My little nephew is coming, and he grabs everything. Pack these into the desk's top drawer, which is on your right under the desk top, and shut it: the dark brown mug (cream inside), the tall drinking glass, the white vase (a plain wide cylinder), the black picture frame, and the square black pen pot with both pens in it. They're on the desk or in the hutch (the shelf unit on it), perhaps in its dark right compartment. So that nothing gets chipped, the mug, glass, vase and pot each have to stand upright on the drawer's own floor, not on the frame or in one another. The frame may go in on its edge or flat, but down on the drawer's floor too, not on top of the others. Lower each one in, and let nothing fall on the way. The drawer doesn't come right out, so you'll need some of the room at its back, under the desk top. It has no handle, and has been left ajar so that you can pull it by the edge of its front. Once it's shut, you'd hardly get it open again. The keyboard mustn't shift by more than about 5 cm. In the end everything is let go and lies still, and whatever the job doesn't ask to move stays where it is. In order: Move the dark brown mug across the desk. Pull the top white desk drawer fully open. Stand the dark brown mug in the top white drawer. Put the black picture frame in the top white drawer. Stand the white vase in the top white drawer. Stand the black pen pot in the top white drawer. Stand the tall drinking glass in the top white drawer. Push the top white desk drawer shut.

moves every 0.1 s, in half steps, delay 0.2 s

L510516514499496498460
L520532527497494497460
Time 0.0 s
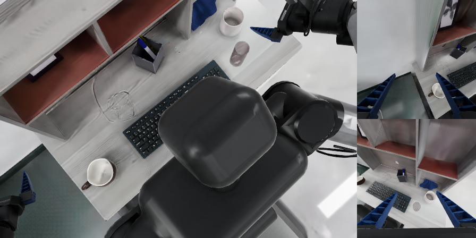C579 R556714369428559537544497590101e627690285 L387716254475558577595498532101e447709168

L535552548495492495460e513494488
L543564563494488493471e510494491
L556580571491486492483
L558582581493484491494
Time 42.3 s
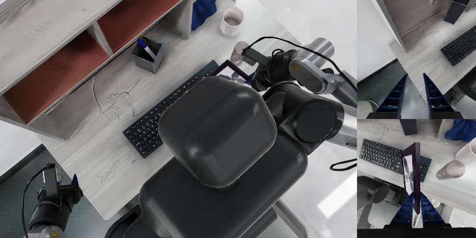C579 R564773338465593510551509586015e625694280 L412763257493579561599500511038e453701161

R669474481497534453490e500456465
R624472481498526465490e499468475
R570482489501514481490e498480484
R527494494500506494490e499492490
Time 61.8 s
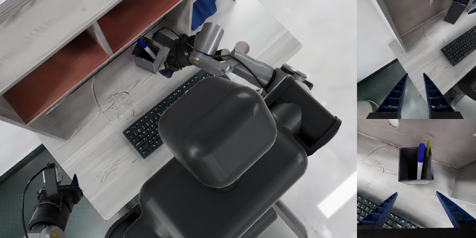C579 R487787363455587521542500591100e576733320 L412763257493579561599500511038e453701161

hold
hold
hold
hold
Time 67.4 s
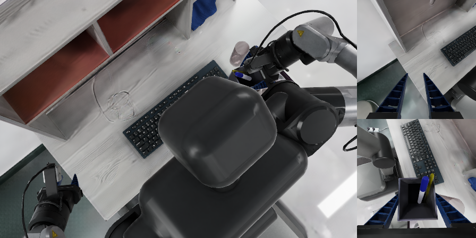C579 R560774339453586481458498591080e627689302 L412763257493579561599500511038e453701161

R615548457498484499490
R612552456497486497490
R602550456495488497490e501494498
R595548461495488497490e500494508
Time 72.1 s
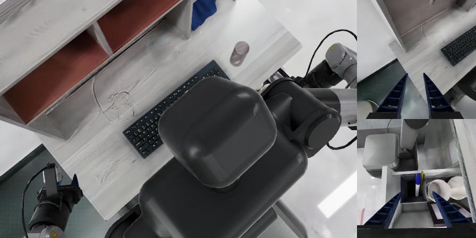C579 R605813328462587468438501578081e620706305 L412763257493579561599500511038e453701161

R439432584505520495500
R434428581502520493500
R432426582504520493500e507450540
R428426583506518492500
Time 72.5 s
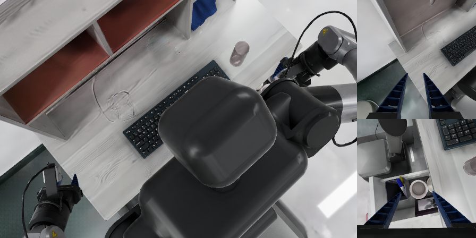C579 R592799345462589475453504588080e622697309 L412763257493579561599500511038e453701161

R427426573506518492500
R423426572507520494500
R426434561507516494500
R429442551507514494500
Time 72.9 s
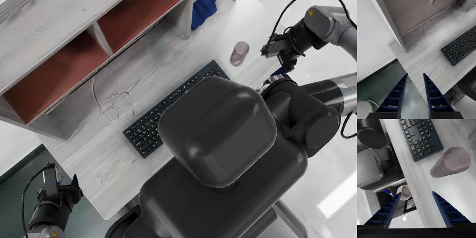C579 R579786359463591484467504594080e622689316 L412763257493579561599500511038e453701161

R436452539507510496500
R444460530507506496500
R460470520503504497500
R468478513502502499500e493498512
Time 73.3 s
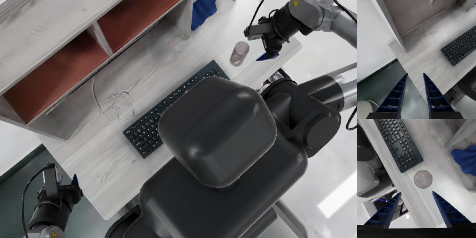C579 R565776368465593491478501598080e621683323 L412763257493579561599500511038e453701161

R485490506e497504505
R492496502
hold
hold
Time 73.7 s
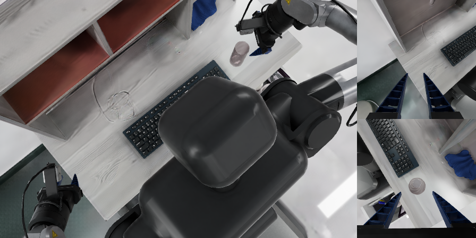C579 R560772371466594493480500598080e619682326 L412763257493579561599500511038e453701161

hold
R491522498
R480544497
R479550498
R481546499
R485536498
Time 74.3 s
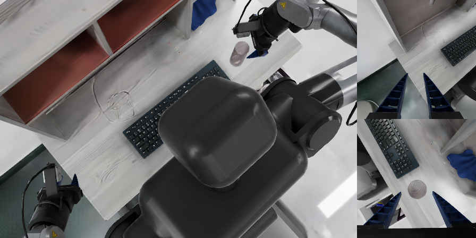C579 R558778370466594493480500598080e618685327 L412763257493579561599500511038e453701161

R487528499
R494514502502502499460
R499504502502502499460
R498500501500500500460
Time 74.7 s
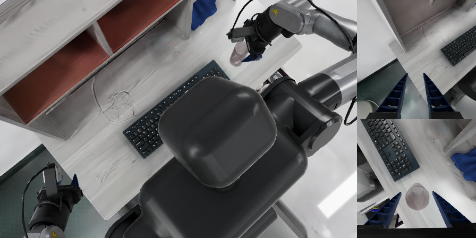C579 R555785370466594494481500598067e616690328 L412763257493579561599500511038e453701161

R500500500500500500460
R502500499500500500460
R502500499500500500460
R502486499
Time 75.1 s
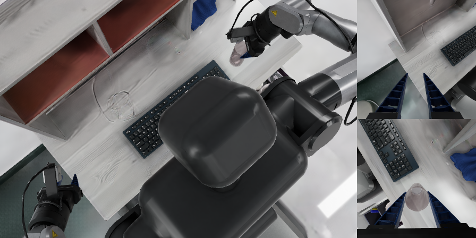C579 R555785370466594494480499598053e616690328 L412763257493579561599500511038e453701161

R500472500
R500462500
R500460500
R502476499
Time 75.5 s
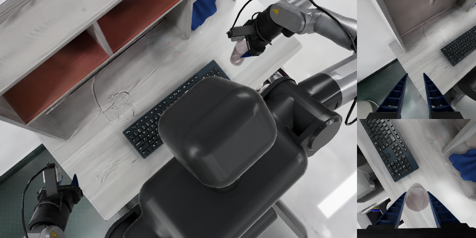C579 R555782370466594494481499598053e616688328 L412763257493579561599500511038e453701161

R501492502
hold
hold
hold
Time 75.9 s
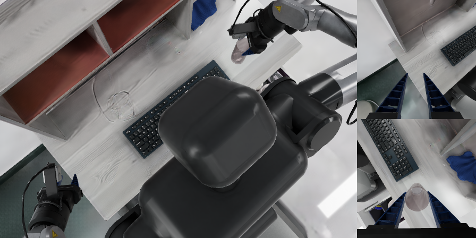C579 R555778370466594494481499598053e617685328 L412763257493579561599500511038e453701161

hold
R520498490
R542498480500498500490
R573502463
R591504453498500501490
R608506442
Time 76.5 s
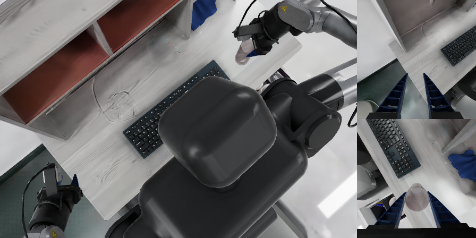C579 R562777367466594494478499598053e621683322 L412763257493579561599500511038e453701161

R614506439498502499490
R617510436
R615514436
R612522435
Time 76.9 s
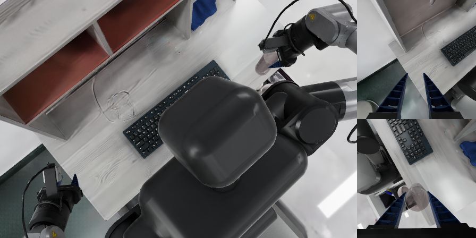C579 R581778357466594493477499597053e627681308 L412763257493579561599500511038e453701161

R611528435
R601532438498506499490e500520435
R590534443499508498490e497524447
R570530455500506500490
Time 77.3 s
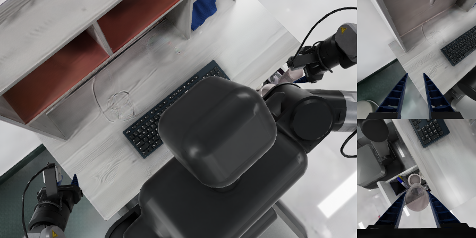C579 R603783344466594492477500597053e629682294 L412763257493579561599500511038e453701161

R557526461
R541520470500504500490
R527514480
R514508490
